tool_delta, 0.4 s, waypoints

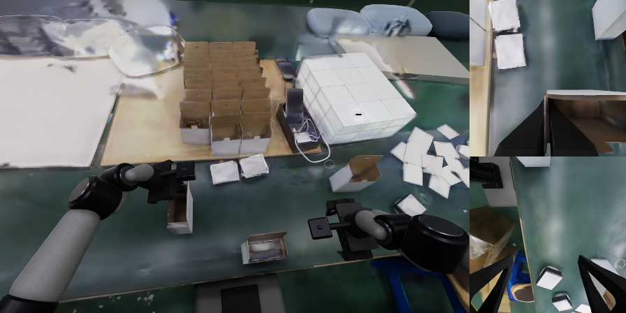R 319 536 90, 1 100 -1, -9 1 100, 89. L -90 561 200, 57 82 4, 8 0 -100, 2. Camera 694, 8 87 49, 100 -10 0

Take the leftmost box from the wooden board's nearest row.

R500498502500500500500 L510532512468500548499
